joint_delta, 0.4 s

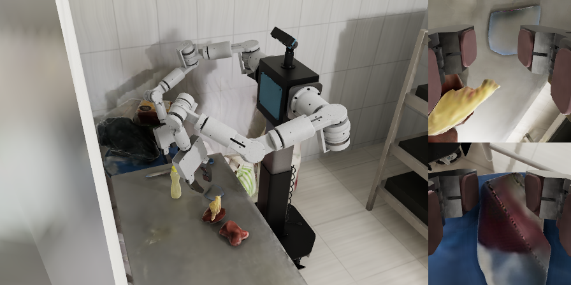R joints -13 65 -12 -48 114 71 -96, 509 -261 -162, -14 32 -94, 94 35 -2, 51. L joints -162 -94 125 -53 -60 124 11, 509 226 102, -31 -19 -93, -79 -50 36, 53. Camera 909 1477 1232, -28 -78 -56, -94 34 0

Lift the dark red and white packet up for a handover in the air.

R504503498499497502500519 L502499500500500498503499
